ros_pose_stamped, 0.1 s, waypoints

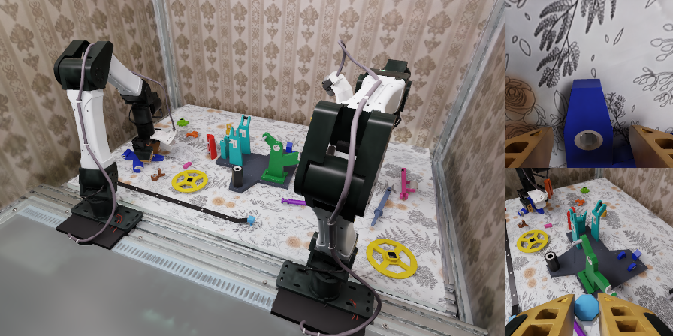R 265 -200 274, 41 79 -45, 89 -46 1, 15. L 290 377 14, -1 0 -100, -97 -24 1, 56. Camera -405 -304 598, 76 31 -58, 38 -92 0
right_pose: {position: {x: 0.2651, y: -0.1999, z: 0.2743}, orientation: {x: -0.726, y: -0.444, z: -0.450, w: 0.271}}
right_gripper: {position: 0.0153}
left_pose: {position: {x: 0.2896, y: 0.3769, z: 0.0142}, orientation: {x: 0.786, y: -0.618, z: -0.002, w: 0.003}}
left_gripper: {position: 0.0561}

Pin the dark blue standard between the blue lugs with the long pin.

right_pose: {position: {x: 0.2654, y: -0.1997, z: 0.2742}, orientation: {x: -0.725, y: -0.447, z: -0.449, w: 0.270}}
right_gripper: {position: 0.0000}
left_pose: {position: {x: 0.2892, y: 0.3766, z: 0.0139}, orientation: {x: 0.788, y: -0.616, z: -0.001, w: 0.004}}
left_gripper: {position: 0.0000}
